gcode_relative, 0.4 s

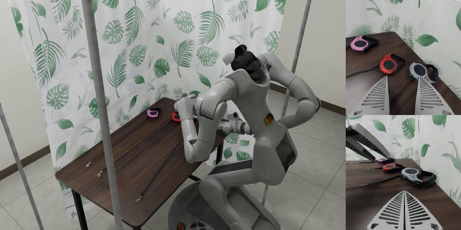R 247 -252 40, 92 -13 -38, -14 -99 0, 0. L 386 -174 109, 43 -57 -70, -58 -77 27, 75. Camera -562 1275 1283, 49 -66 -56, -81 -59 0

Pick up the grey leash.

T2 G91 G1 X-18.1 Y-41.3 Z-9.0 A4.7 B-0.6 C-5.7 S65.6
